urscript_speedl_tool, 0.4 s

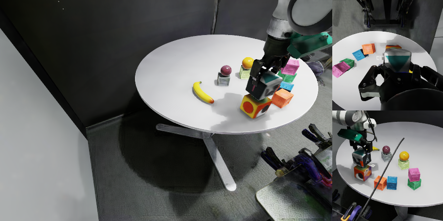R 331 376 496, 1 100 0, -91 1 -41, 75. Camera 533, -6 71 70, 100 8 0

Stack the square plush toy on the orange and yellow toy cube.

speedl(in_tool([0.000, 0.000, 0.025, 0.00, 0.00, 0.00]), a=5)
rq_move(154)
